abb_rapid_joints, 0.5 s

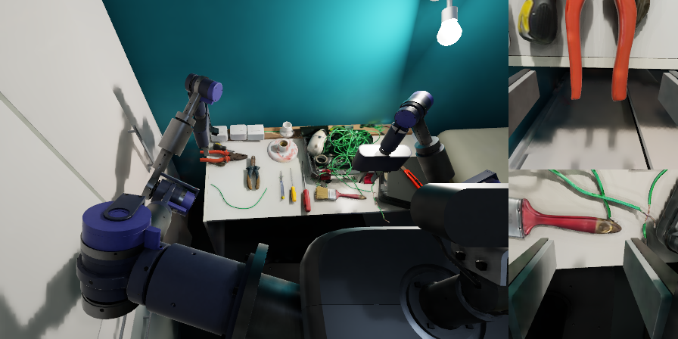R joints 141 -79 -111 -92 35 133 47, 417 -192 124, 0 0 -100, 0 -100 0, 40. L joints 39 75 -72 -70 -28 116 58, 598 407 93, 0 0 -100, -100 -6 0, 73. Camera -99 214 943, 56 0 -83, 0 -100 0
T_ROB_R: MoveAbsJ [140.7,-78.7,-110.7,-92.0,35.0,133.2,46.9], vmax, fine, tool0;
T_ROB_R: g_MoveTo 40.0;
T_ROB_L: MoveAbsJ [39.0,74.7,-72.2,-70.4,-28.1,115.6,57.7], vmax, fine, tool0;
T_ROB_L: g_MoveTo 72.9;

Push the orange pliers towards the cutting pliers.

T_ROB_R: MoveAbsJ [140.7,-78.4,-110.4,-92.0,35.2,133.0,46.6], vmax, fine, tool0;
T_ROB_R: g_MoveTo 38.7;
T_ROB_L: MoveAbsJ [42.3,74.9,-71.8,-68.2,-27.1,110.5,58.8], vmax, fine, tool0;
T_ROB_L: g_MoveTo 73.1;
